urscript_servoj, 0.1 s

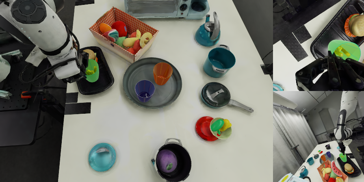R joints -12 3 1 -158 29 162 -7, 385 -76 98, 7 14 -99, 52 84 15, 4. Camera 559 -465 692, 4 45 -89, 100 -9 0
servoj([-0.2041, 0.0453, 0.0118, -2.7529, 0.5032, 2.8187, -0.1146])
rq_move(245)

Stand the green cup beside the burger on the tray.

servoj([-0.2055, 0.1144, 0.0284, -2.7220, 0.5736, 2.8621, -0.1608])
rq_move(254)
